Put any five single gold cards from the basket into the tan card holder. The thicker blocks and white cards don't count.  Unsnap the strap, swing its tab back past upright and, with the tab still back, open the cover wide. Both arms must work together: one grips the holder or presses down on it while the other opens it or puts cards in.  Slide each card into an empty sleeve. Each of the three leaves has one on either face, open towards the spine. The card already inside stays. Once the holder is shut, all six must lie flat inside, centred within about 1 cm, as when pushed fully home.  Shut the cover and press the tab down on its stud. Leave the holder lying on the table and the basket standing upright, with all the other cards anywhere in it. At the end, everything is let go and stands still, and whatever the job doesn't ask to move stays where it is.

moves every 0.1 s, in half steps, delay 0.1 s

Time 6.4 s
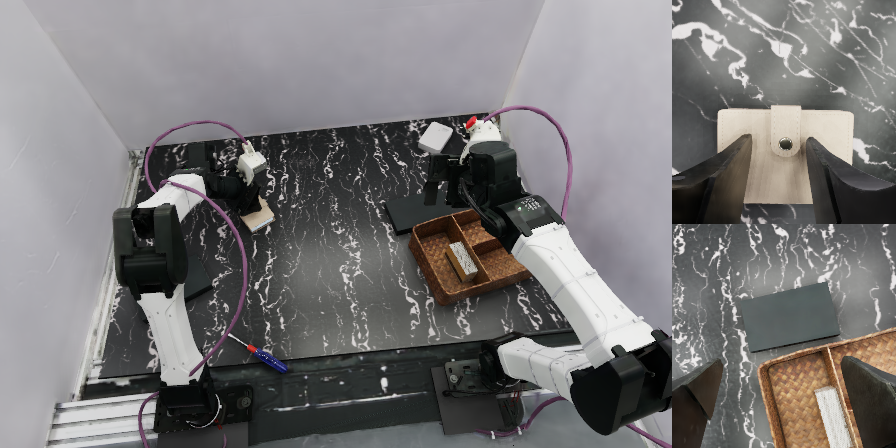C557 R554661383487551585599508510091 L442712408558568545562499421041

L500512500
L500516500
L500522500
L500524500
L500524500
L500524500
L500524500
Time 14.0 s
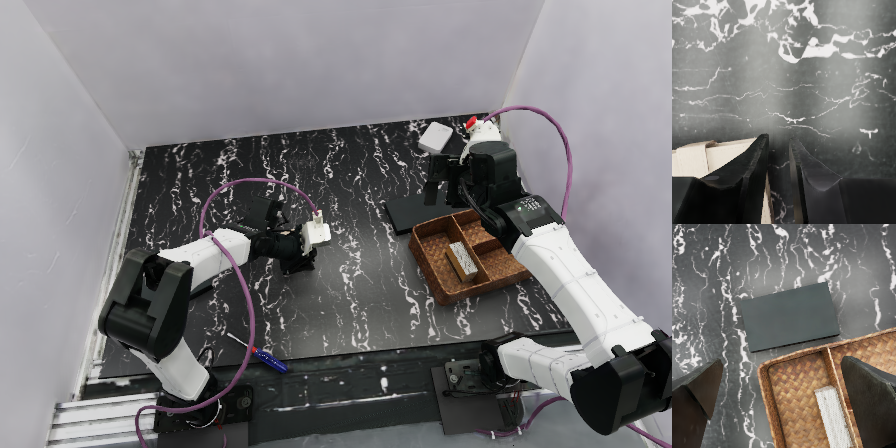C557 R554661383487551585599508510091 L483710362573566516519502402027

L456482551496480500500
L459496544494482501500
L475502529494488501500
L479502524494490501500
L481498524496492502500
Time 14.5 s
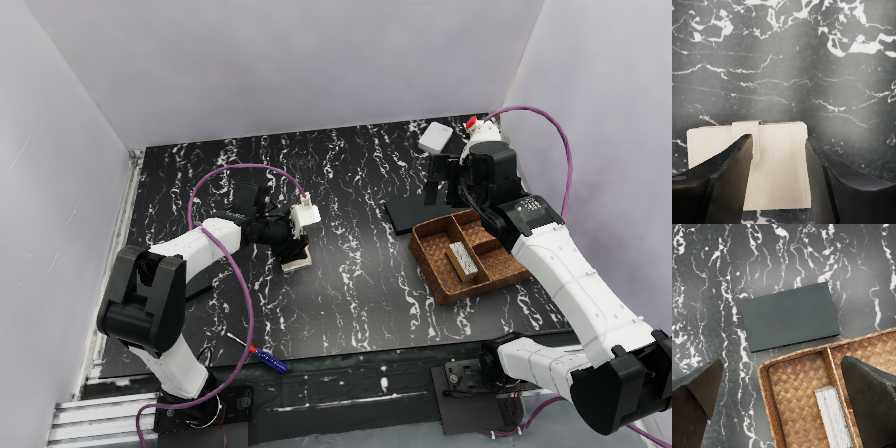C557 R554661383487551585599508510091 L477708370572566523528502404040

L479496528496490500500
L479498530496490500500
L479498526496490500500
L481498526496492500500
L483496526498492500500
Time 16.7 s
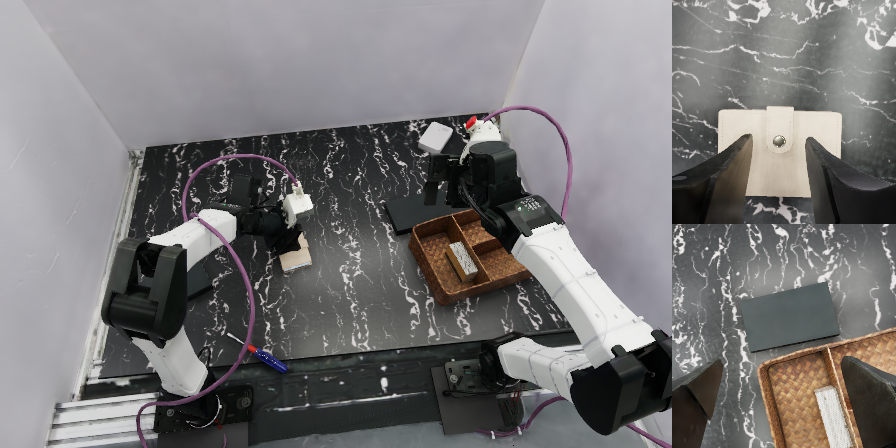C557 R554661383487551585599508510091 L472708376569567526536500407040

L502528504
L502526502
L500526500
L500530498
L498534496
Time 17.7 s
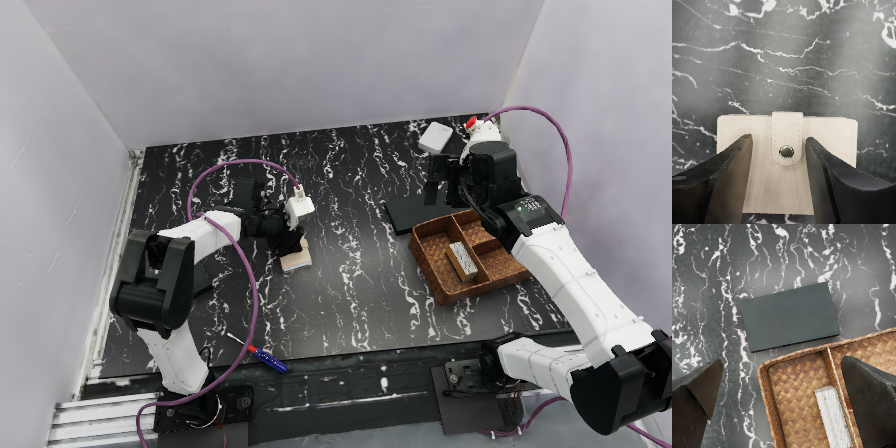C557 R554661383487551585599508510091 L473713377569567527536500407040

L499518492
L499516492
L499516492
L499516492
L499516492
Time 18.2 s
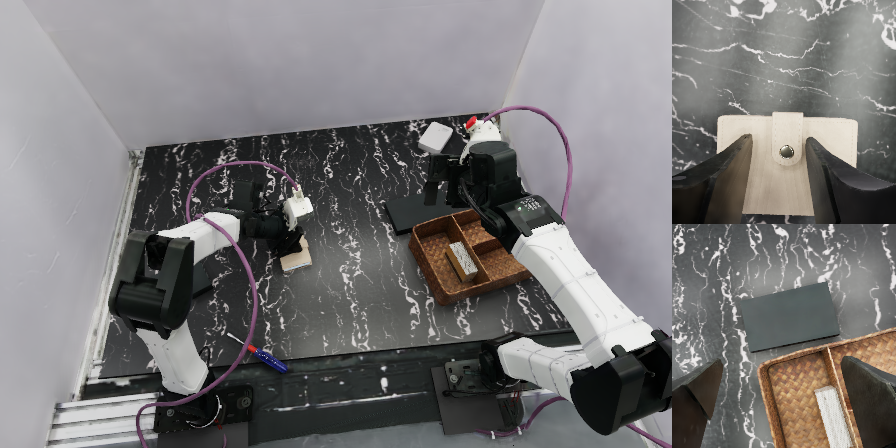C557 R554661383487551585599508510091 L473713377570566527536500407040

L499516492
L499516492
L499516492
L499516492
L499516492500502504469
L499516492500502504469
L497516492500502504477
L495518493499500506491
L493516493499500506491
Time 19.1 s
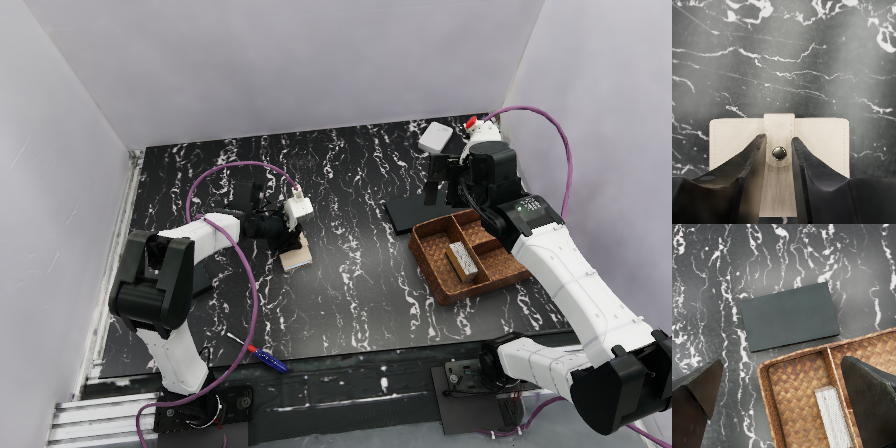C557 R554661383487551585599508510091 L474713377572564527535500406019

L495516493499500506491
L495516493499500506490
L495516493497500506490
L495514493
L495514493497500506490
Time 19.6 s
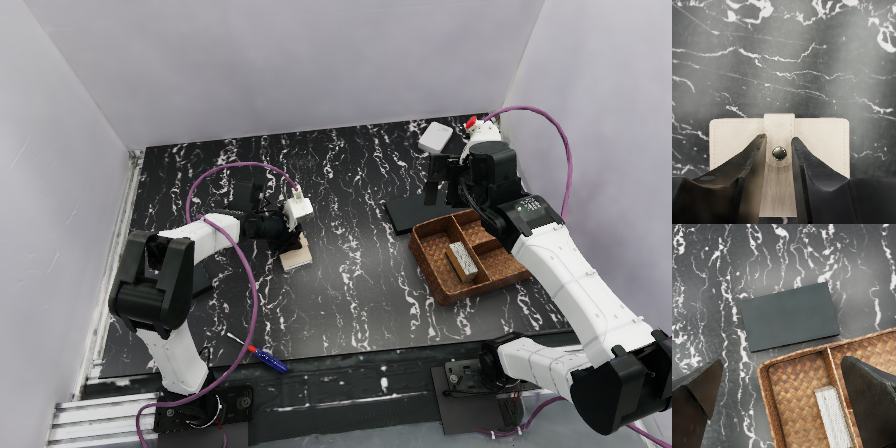C557 R554661383487551585599508510091 L474713377572564527535500406019

L495514493497500506490
L495514493497500506490
L495514493
L495514493
L495514493
L495514493
L495514493
L495514493
L495514493
L504512486497504506490
L513510477497506506490
L520510462497510506490
L524510450497514506490
L531512435497518506490
L539514422493522505490
L544518410489526505490
L547520399484528502490
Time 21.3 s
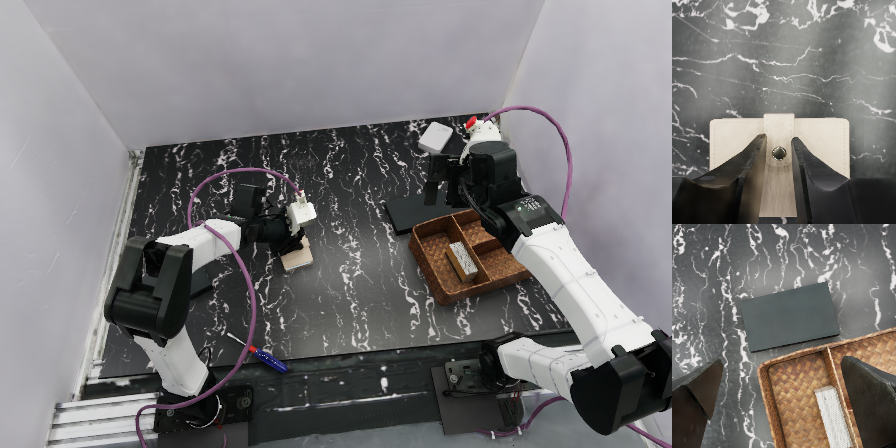C557 R554661383487551585599508510091 L475712376571564530533508406019

L546522394480528502490
L542522390478528502490
L541524388475528503490
L539524384475528503490
L535526381473528503490
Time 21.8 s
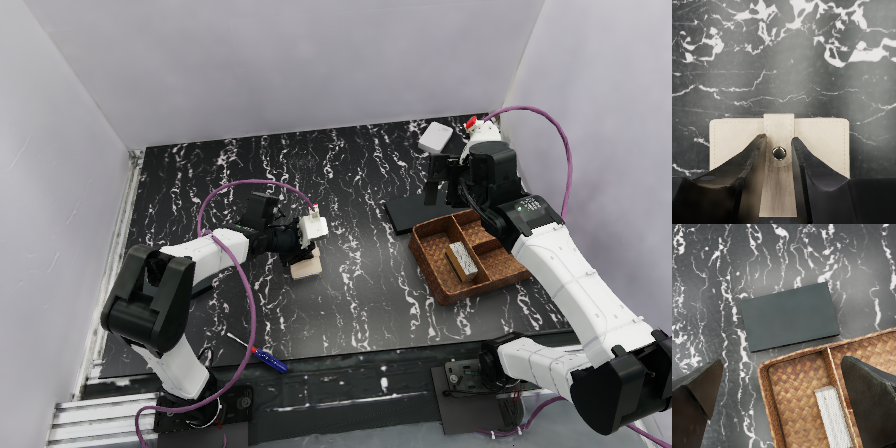C557 R554661383487551585599508510091 L482711368573564525522513403019

L533526379473526503490
L524526396471522505490
L514526409471518505490
R476518501495504506460 L504526424471514505490
R452536501489508511460 L502526428471512505490
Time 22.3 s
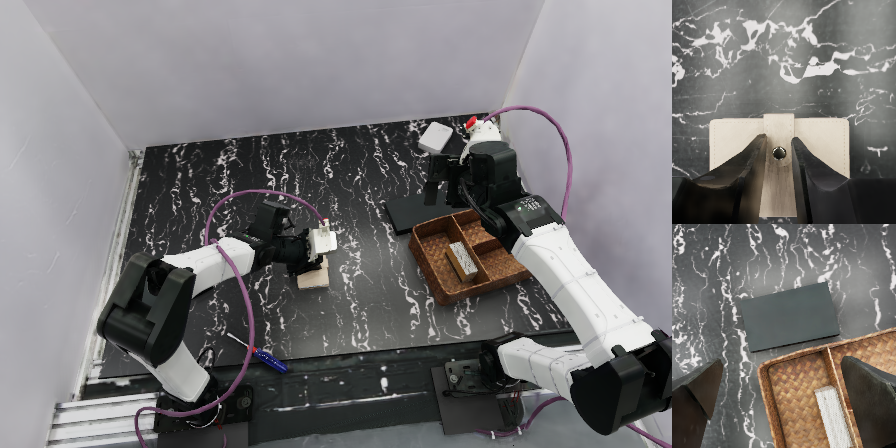C557 R554661383487551585599508510085 L487711361575564520514514402019

R435550503484514516460 L502526428471512505490
R426558500484518518460 L502526428471510505490
R430554498488524519460 L500526430471510505490
R434548497492526517466 L500526430471510505490
R434546495494526517488 L497526433471508505490
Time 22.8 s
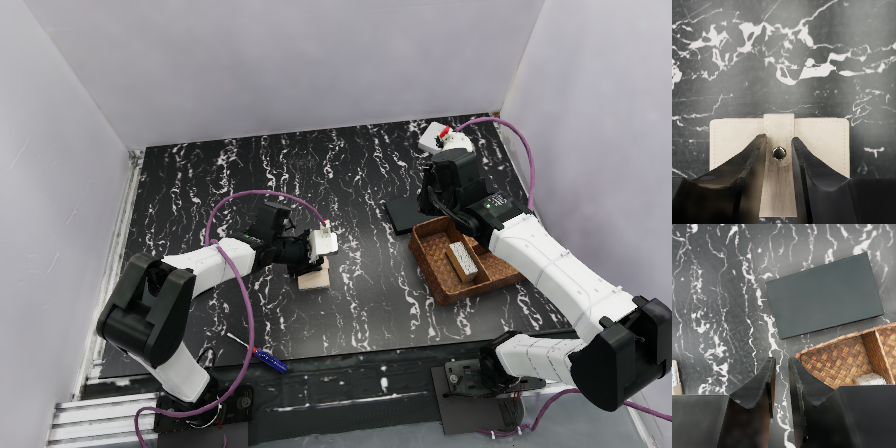C557 R541671382486559579599516505007 L488711360575564518513514402019

R434548493496528516500 L492524443473506505490
R437546491496528516500 L490524449475504505490
R435546485498528516500 L489524455477504506490
R437546483500528514500 L486522460479502506490
R440544481502528514500 L486522460479502506490
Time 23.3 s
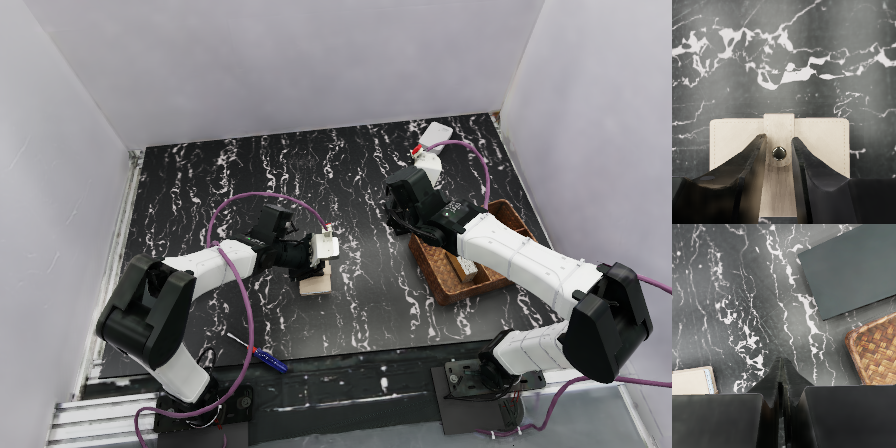C557 R527680378489563577597523495000 L489711357576564514510511401019

R440544477505528513500 L486522464479500506490
R441544473507528513500 L485520468481500508490
R445544470509528513500 L485520470481500508490
R445544466511526513500 L485520470483498508490
R450542464513526513500 L487520474483498508490
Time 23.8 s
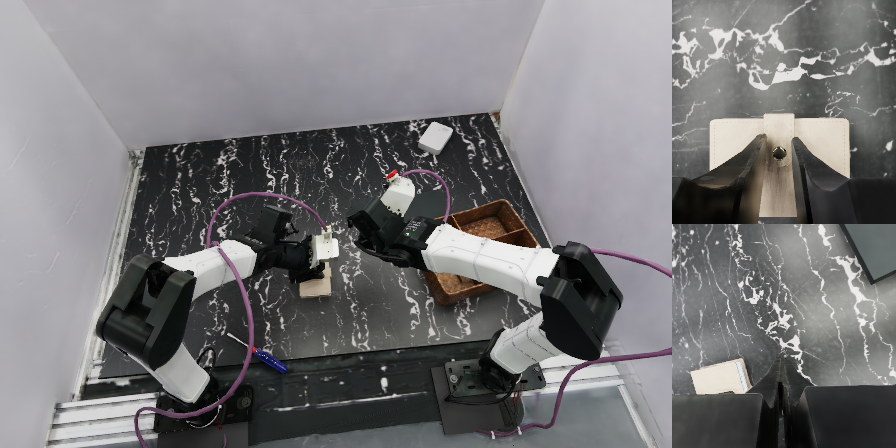C557 R512691371492563577594530485000 L489712355576563511508508401019

R470526479513522509500 L487518476485498508490
R489512493511518507500 L486518478485498508490
R507500507510516503500 L486518480487498507490
R513496509510512501500 L486518480487498507490
R513498506508510499500 L486516482487498507490
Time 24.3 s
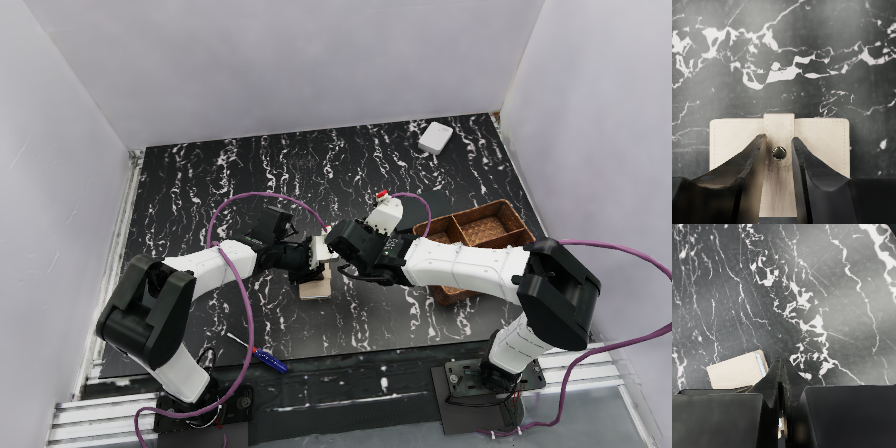C557 R507694367494561579592535480000 L489712355576564511508507401019

R511500505506508497500 L486518482487498507490
R510500503504506496500 L486516482487498507490
R506500501 L486518482489498507490
L488516485489498507490
R500502496 L487516487489496507490
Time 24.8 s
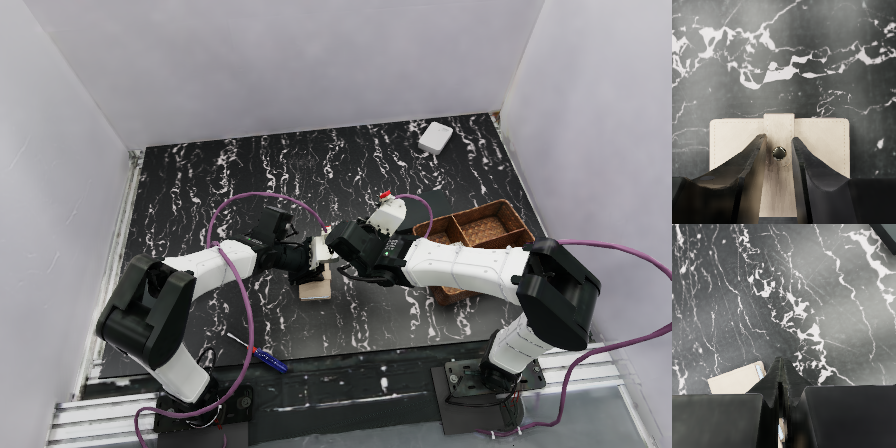C557 R508693368497558581591536478000 L489712354576564510508506400019

R500504496 L487516487489496507490
R500504498 L487516487489496507490
R502504498 L487516487489496507490
R502504498 L487516487489496507490
R502504498 L487516487489496507490
R502504498 L487516487489496507490
R500504498 L487516487491496507490
L487516487491496507490
L487516487489496507490
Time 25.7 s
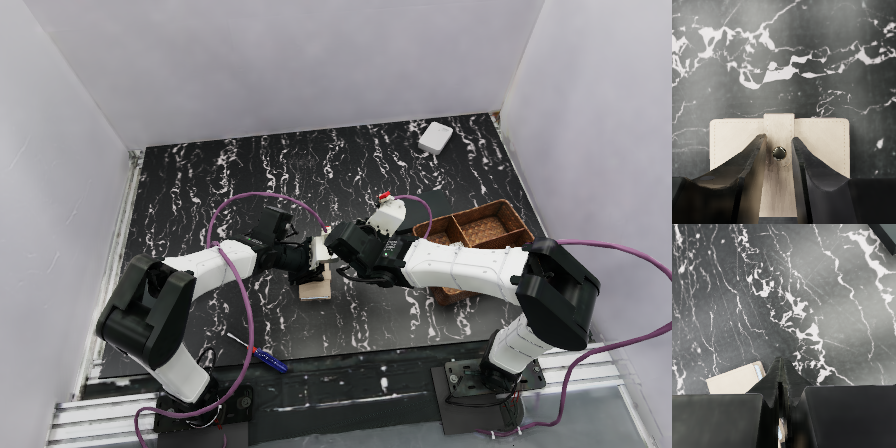C557 R508694368498558581591535478000 L489712354576564510508506400019

L487516487489496507490
L487516487491496507490
L487516487491496507490
R495510473505500507500 L487516487491496507490
R492522447511502513500 L487516487491496507490
R491524439512502515500 L487516487491496507490
R485514436520506522500 L487516487491496507490
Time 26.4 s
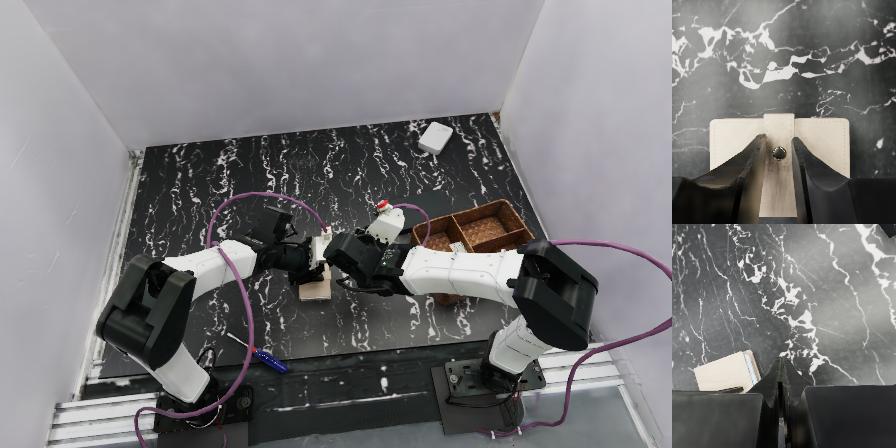C557 R508701360497559581593532480000 L489712354576564510508506400019

R478496445525512533500 L487516487491496507490
R479488457525514533500 L487516487491496507490
R466492462523514533500 L487516487491496507490
R456496475521516528500 L487516487491496507490
R452504477519514524500 L487516487491496507490
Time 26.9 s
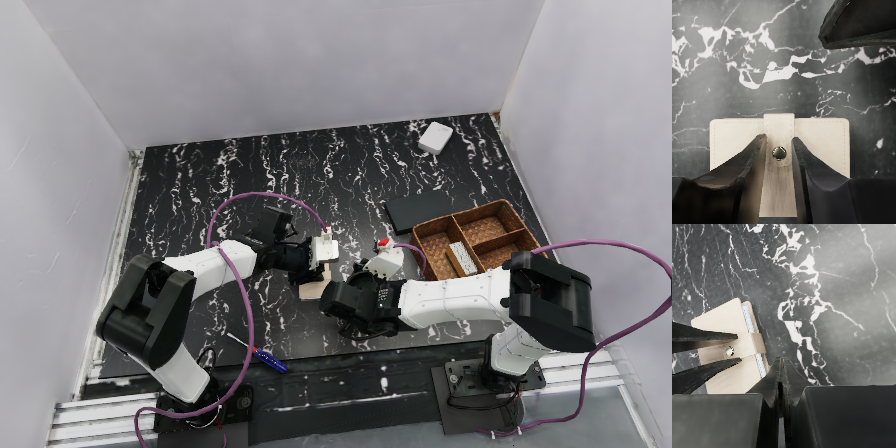C557 R504703349492552585589543482000 L489712354576564510508506400019

R463500488516512520500 L487516487491496507490
R460484494516510522500 L487516487491496507490
R460474500516510522500 L487516487491496507490
R456478495514508520500 L487516487491496507490
R460484494512506517500 L487516487491496507490
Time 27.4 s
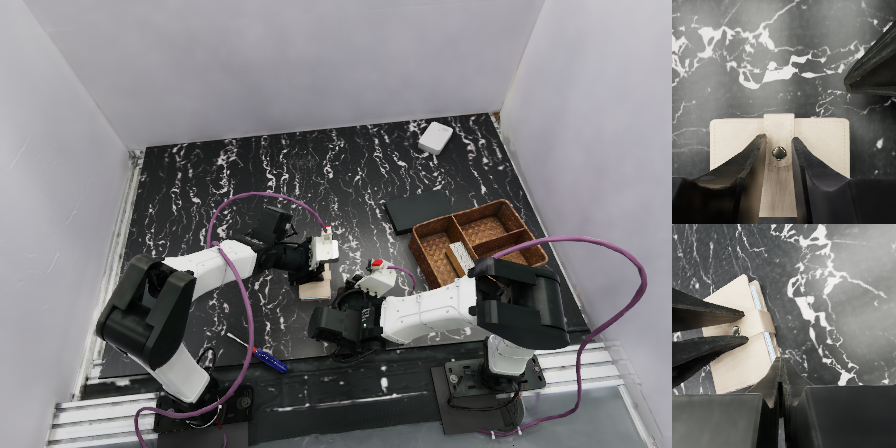C557 R498708345492546588585549482000 L489712354576564510508506400019

R470484497512506515500 L487516487491496507490
R474482499511506513500 L487516487491496507490
R472482499511506513500 L487516487491496507490
R470482499511506513500 L487516487491496507490
R474484497511506511500 L487516487491496507490
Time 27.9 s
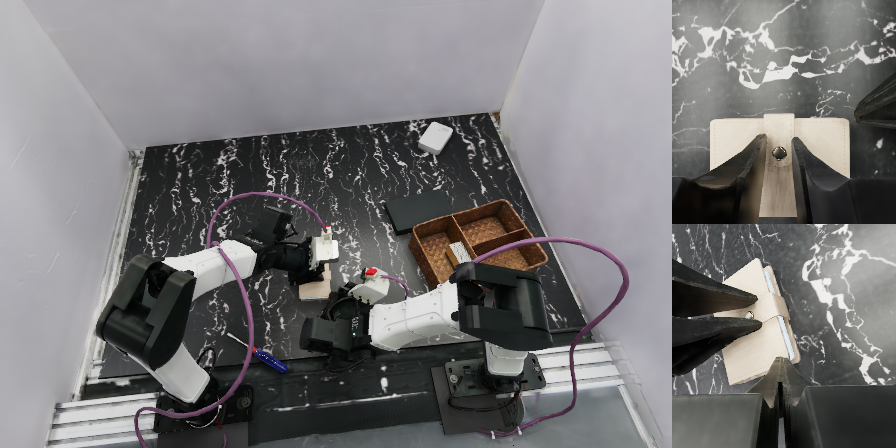C557 R494709343491543590583554482000 L489712354576564510508506400019

R482484500509504507500 L487516487491496507490
R490482503508504505500 L487516487491496507490
R495482506508504505500 L487516487491496507490
R495480506508504503500 L487516487491496507490
R495482506508504503500 L487516487491496507490
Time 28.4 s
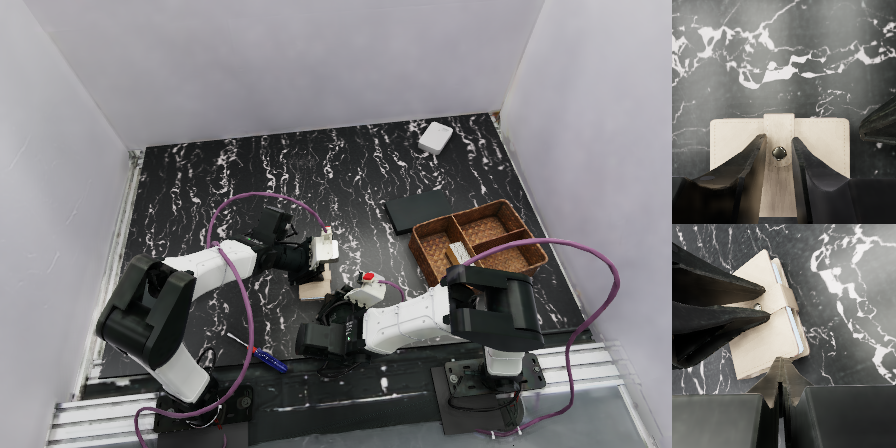C557 R492709342491542590581556482000 L489712354576564510508506400019

R495482506508502503500 L487516487491496507490
R495484506506502503500 L487516487491496507490
R498490504 L487516487491496507490
R496494502 L487516487491496507490
R498496500 L487516487491496507490
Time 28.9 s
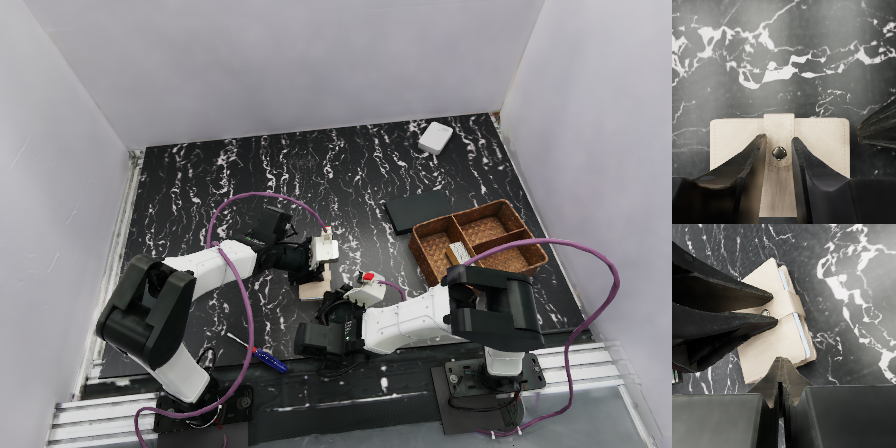C557 R492707343491539592580557483000 L489712354576564510508506400019

L487516487491496507490
L487516487491496507490
L487516487491496507490
R493510513 L487516487491496507490
R485516525 L487516487491496507490
R483516524 L487516487491496507490
R481520528 L487516487491496507490
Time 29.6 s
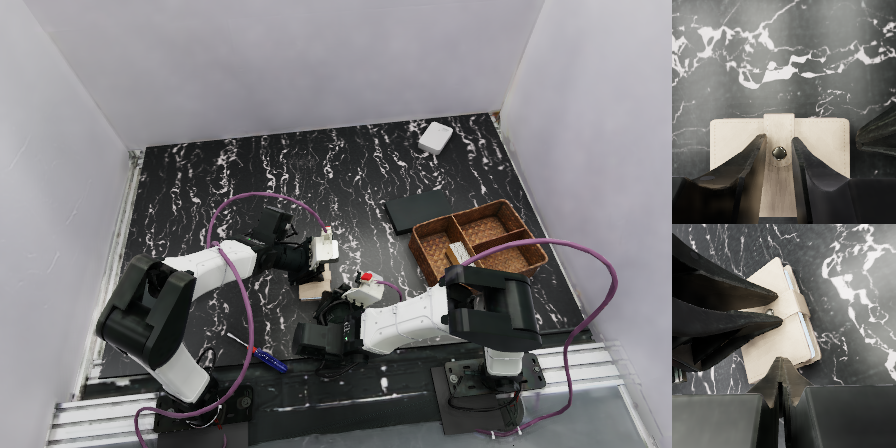C557 R491708344491539592581556484000 L489712354576564510508506400019

R479518528 L487516487491496507490
R479514524 L487516487491496507490
R482518518 L487516487491496507490
R483518512496496504500 L487516487491496507490
R485518508495496506500 L487516487491496507490
